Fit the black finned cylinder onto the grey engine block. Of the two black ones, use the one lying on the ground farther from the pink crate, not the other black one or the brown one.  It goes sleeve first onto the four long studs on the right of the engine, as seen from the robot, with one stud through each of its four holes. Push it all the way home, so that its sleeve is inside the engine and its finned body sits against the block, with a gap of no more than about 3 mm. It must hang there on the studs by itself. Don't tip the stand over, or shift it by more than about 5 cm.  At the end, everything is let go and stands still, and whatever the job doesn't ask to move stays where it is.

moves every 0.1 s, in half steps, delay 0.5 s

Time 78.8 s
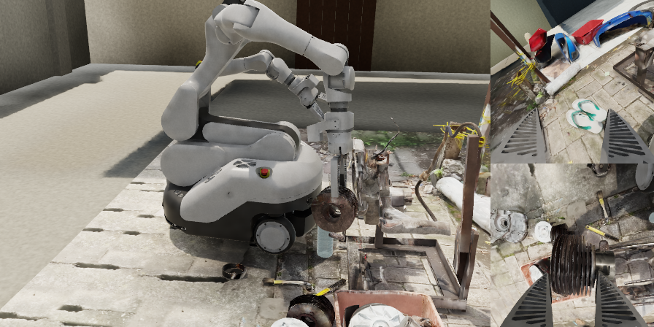C520 R571653610502597478542519589083e501539641 L603648818577561484452541422119e468592876 E500536

R526498488498496500490
R524496488498496500490
R524496488498496499490e517508504
R517498492e509508502
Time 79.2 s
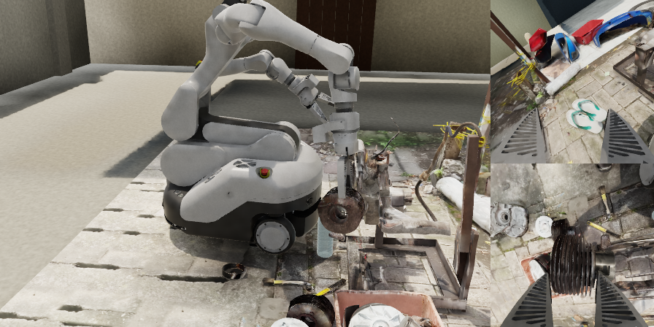C520 R576653607504597477540519590083e505538642 L603648818577561484452541422119e468592876 E500536

R513502493498498500490
R512502491
R518496489498496499490
R518496491
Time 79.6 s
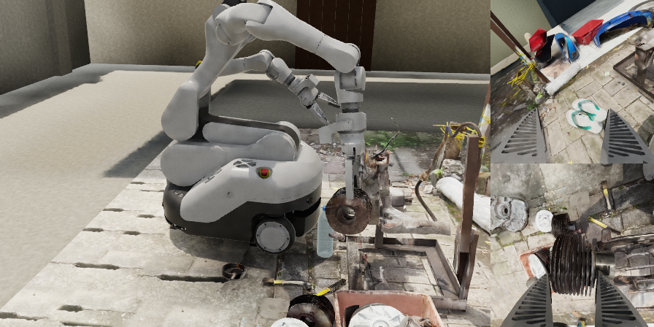C520 R582652606505597476537520591083e510538643 L603648818577561484452541422119e468592876 E500536

R513498493
R515496492
R514496490
R515496492498498499490
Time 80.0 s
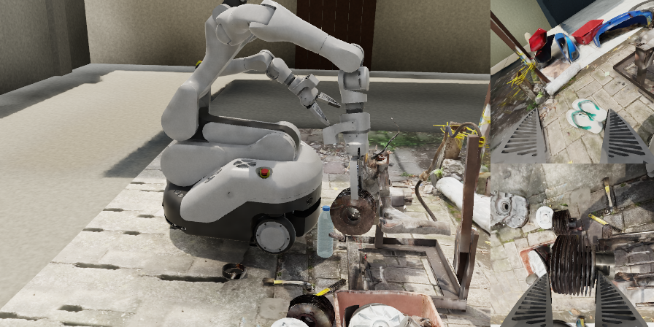C520 R584652604506597476536521591083e512539644 L603648818577561484452541422119e468592876 E500536

R513498495
R513498495
R513496495
R511496493498498499490
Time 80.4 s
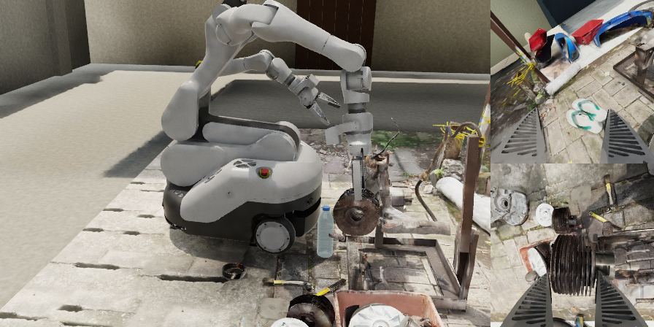C520 R587652603507597476535520591083e514539644 L603648818577561484452541422119e468592876 E500536

R510498491
R515498492
R517496494500498498490
R513496493
